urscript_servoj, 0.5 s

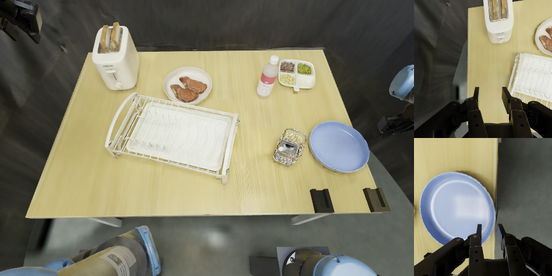R joints -117 -103 -107 -64 101 -28, 419 -610 109, 1 19 -98, 1 -98 -19, 27. L joints -67 -79 -89 -83 93 24, 491 386 443, 27 17 -95, 0 -98 -18, 38. Camera 65 -11 745, 48 0 -88, -1 -100 0
servoj([-2.0343, -1.8060, -1.8757, -1.1163, 1.7541, -0.4962]) # right
rq_move(176) # right
servoj([-1.1631, -1.3827, -1.5497, -1.4518, 1.6226, 0.4218]) # left
rq_move(144) # left

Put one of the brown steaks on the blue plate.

servoj([-1.8042, -1.6627, -1.8755, -1.2167, 1.7419, -0.3440]) # right
rq_move(165) # right
